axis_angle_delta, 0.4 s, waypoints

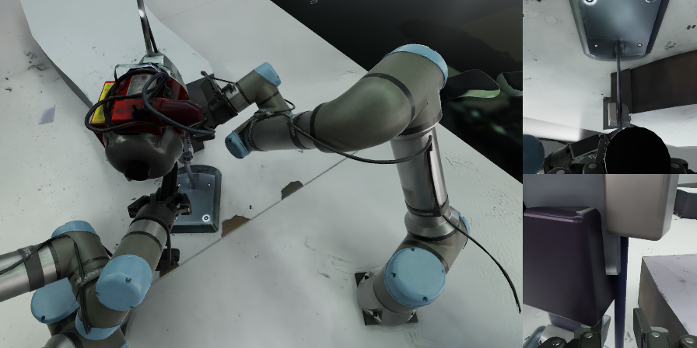R 435 165 213, -32 86 -39, 94 34 -1, 29. L 216 168 258, 84 0 -54, -1 100 0, 38. Camera -177 -43 925, 55 -2 -84, -5 -100 -1

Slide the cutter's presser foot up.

right position: 0.8 -1.8 0.8; rotation: -0.12 -0.99 -0.09 0.2; gripper: 2.8
left position: 0.0 0.0 0.0; gripper: 2.8
